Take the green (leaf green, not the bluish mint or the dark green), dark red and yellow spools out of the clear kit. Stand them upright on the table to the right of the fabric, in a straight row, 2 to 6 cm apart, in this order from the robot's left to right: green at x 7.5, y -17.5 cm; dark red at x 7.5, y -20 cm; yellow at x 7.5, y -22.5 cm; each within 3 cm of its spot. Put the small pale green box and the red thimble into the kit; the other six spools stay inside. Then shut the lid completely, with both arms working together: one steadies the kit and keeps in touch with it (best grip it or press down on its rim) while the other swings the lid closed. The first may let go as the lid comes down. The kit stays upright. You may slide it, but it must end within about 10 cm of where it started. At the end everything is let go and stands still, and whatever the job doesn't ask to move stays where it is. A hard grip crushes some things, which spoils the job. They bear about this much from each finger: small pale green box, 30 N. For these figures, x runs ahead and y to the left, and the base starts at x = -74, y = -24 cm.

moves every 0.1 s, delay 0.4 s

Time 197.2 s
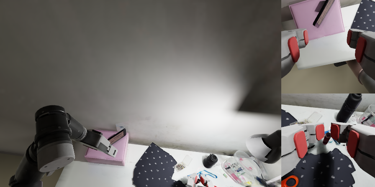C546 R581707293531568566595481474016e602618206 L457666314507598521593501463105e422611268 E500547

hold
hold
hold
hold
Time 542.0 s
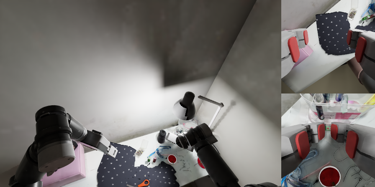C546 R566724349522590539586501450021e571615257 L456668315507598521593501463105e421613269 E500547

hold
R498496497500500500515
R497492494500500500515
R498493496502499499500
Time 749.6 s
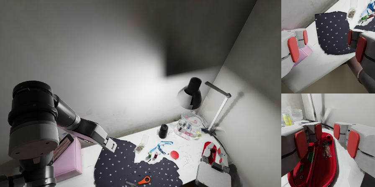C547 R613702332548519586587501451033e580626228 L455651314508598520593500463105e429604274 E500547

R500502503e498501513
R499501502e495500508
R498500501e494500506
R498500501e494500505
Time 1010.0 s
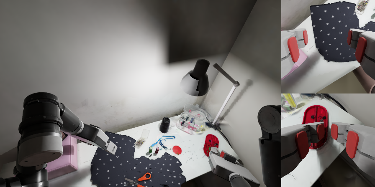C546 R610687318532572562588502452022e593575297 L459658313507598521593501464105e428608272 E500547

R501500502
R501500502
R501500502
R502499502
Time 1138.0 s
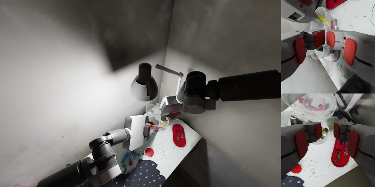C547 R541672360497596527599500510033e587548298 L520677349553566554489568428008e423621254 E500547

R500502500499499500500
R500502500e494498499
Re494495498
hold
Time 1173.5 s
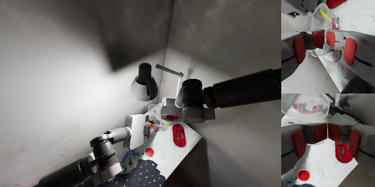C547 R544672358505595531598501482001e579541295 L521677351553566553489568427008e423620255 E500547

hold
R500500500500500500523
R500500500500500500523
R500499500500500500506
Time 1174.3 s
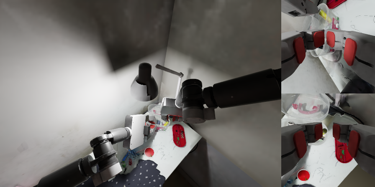C547 R544672358505595531598501482023e579541295 L521677351553566553489568427008e423620255 E500547

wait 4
R500500500500500500495
R499500500500500500495
R500500500500500500495
R500500500500500500495
R499500500500500500495
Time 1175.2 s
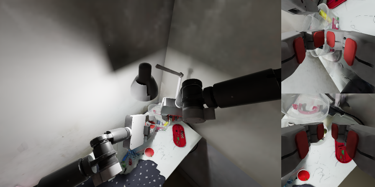C547 R544672358505595531598501482021e580541295 L521677351553566553489568427008e423620255 E500547

R500500500500500500495
R500501499500500500495
R500500500500500500495
hold
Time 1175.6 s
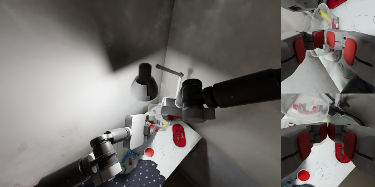C547 R544672358505595531598501482011e580541295 L521677351553566553489568427008e423620255 E500547

hold
hold
hold
hold
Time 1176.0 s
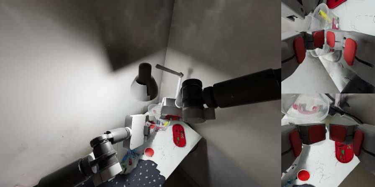C547 R544672358505595531598501482000e580541295 L521677351553566553489568427008e423620255 E500547

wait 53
R500500500500500500534
R500500500500500500534
R500500500500500500512
hold
hold
hold
hold
hold
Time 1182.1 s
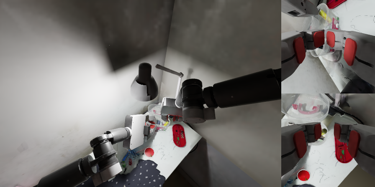C547 R544672358505595531598501482034e580541295 L521677351553566553489568427008e423620255 E500547

hold
hold
hold
hold
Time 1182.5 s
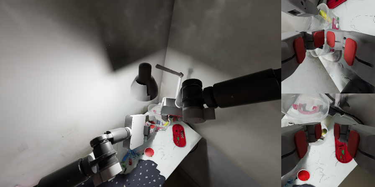C547 R544672358505595531598501482034e580541295 L521677351553566553489568427008e423620255 E500547

hold
L500497501
L500494501
L500492500
L500491500
L502491500
L504492499
L505493498
L505494497
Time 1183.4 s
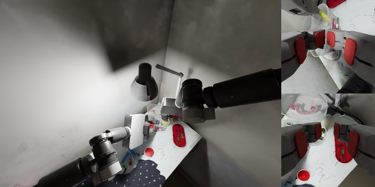C547 R544672358505595531598501482034e580541295 L520676350552567553489567426008e423620255 E500547

L504496498
L503498499
L503498499
L502498499
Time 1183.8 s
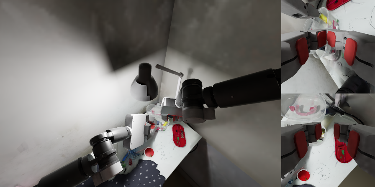C547 R544672358505595531598501482034e580541295 L521675349552567553488566426008e424619255 E500547

hold
hold
hold
hold
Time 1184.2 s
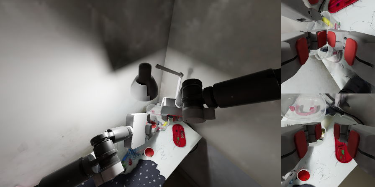C547 R544672358505595531598501482034e580541295 L522673349552567553489567427008e425619255 E500547

L500499500500500500495
L500500500500500500495
hold
hold
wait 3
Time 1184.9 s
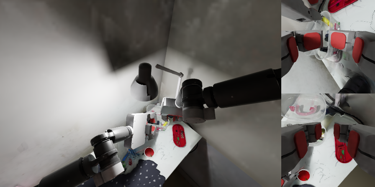C547 R544672358505595531598501482034e580541295 L522673349552567553489567427000e425619255 E500547

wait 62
L501501501
L501502501
L500502500
L500502500
hold
L500501500
L501502501
L501503501
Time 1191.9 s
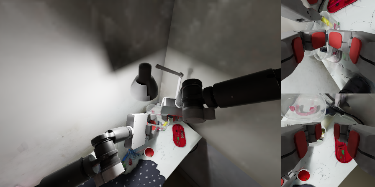C547 R544672358505595531598501482034e580541295 L522673349552567553488567427000e425619255 E500547

L500502500
L500502500
L501502501
L500502501
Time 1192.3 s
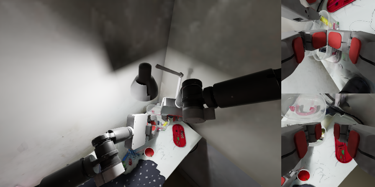C547 R544672358505595531598501482034e580541295 L522675349552567553488567427000e425619255 E500547

L500502501
hold
hold
hold
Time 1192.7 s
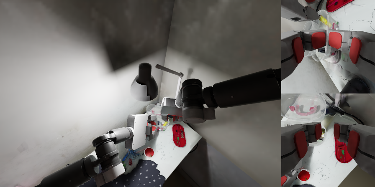C547 R544672358505595531598501482034e580541295 L523676349552567553488567427000e425619255 E500547

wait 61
L501500501
L501500502
L500500502
L500500502
L501500503
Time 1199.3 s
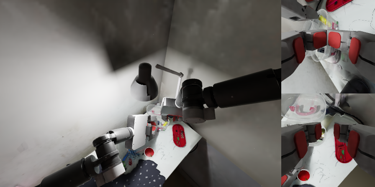C547 R544672358505595531598501482034e580541295 L523676349552567553488567426000e425619255 E500547

L501500503
L500500502
hold
hold
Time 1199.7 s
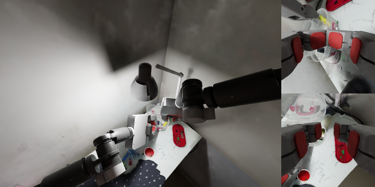C547 R544672358505595531598501482034e580541295 L523677350552567553488567426000e426619256 E500547

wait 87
L500497500
L500495499
L499495499
L499495499
L499497500
L500499500
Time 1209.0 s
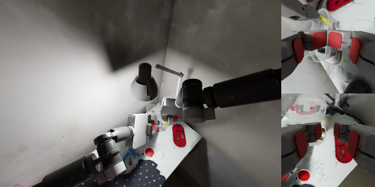C547 R544672358505595531598501482034e580541295 L523676350552567553489566426000e426618256 E500547

hold
hold
hold
hold
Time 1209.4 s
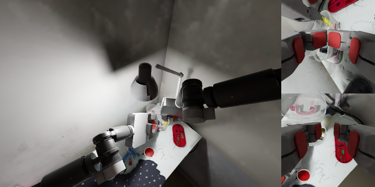C547 R544672358505595531598501482034e580541295 L523674350552567553489566426000e426618256 E500547

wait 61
R499500500499498501505
R498500501499496501505
R498501501499495501500
R498501501499494502500
R498500501498495502500
R499500501498494501500
R498500501499494502500
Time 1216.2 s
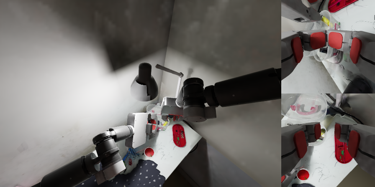C547 R544672359503595531599501485039e581541295 L523674350552567553489567426000e426618256 E500547

R498500501499495502500
R498500501498495502500
R497500501498494502500
R498500501499497501500
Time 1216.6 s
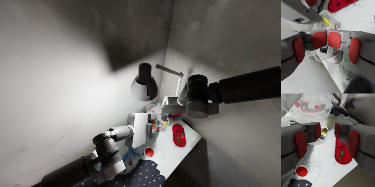C547 R543672359499596529600503494039e585542296 L523674350552567553489567426000e426618256 E500547

R499500501499497501500
R498500501499495502500
R499500501500497501500
R499500501499496501500
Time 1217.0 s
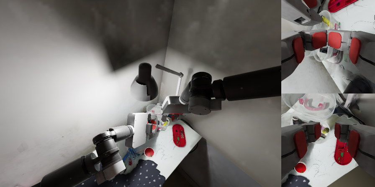C547 R542672359494596526600506502039e588543297 L523674350552567553489567426000e426618256 E500547

R498500501499495502500
R498500501499497502500
R499500501499496501500
R498500501499495501500
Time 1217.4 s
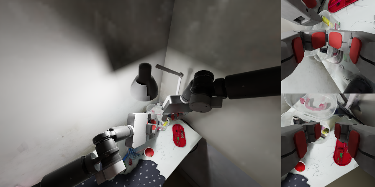C547 R541672359491596525600507507039e590544297 L523674350552567553489567426000e426618256 E500547

R499500501499497501500
R498500501499498501500
R498500501499496501500e498498499
R499500501500497501500e498496499
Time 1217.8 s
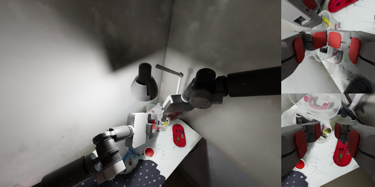C547 R540672359488597523599509513039e592546298 L523674350552567553489567426000e426618256 E500547

hold
hold
hold
hold
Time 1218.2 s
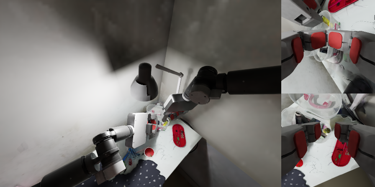C547 R541673360486597521598510516039e592546298 L523674350552567553489567426000e426618256 E500547

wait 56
R500504499
R500508500
R500506500
R500505499
R500506500
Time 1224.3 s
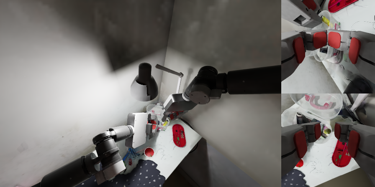C547 R540673360486597521598511517039e592546298 L523674350552567553489567426000e426618256 E500547

R500507500
R500506500
R500506500
R500505500e495500499
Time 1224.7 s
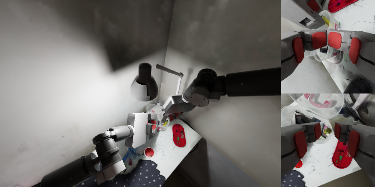C547 R540675359486597521598511517039e592547298 L523674350552567553489567426000e426618256 E500547

R500505500e495499499
R500503500
R500502500
R500503500
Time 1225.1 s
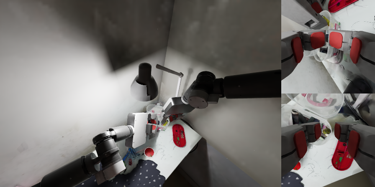C547 R540678360486597521598511517039e591549299 L523674350552567553489567426000e426618256 E500547

R500504500
R501503500
R501503500
R500502500
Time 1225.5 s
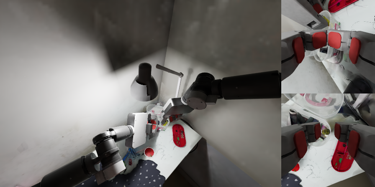C547 R540679360486597521598511517039e590549298 L523674350552567553489567426000e426618256 E500547

R500502500
hold
R500502499
R500503500
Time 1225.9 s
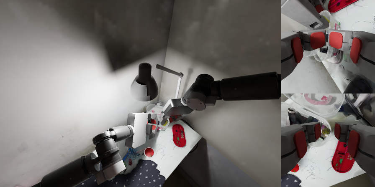C547 R540681360486597521598511517039e590550299 L523674350552567553489567426000e426618256 E500547

R500503500
R500502500
R500502500
R500502500
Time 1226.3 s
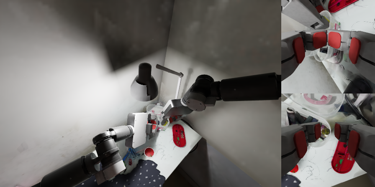C547 R540682360486597521598511517039e590551299 L523674350552567553489567426000e426618256 E500547

R500502500
hold
hold
hold
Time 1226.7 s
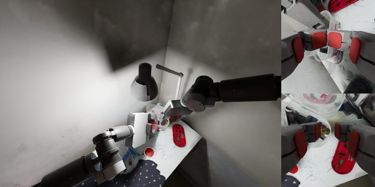C547 R540683359486597521598511517039e589551299 L523674350552567553489567426000e426618256 E500547

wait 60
R500501500500500500492
R500500500500500500492
R500500500500500500494
R500500500500500500494
hold
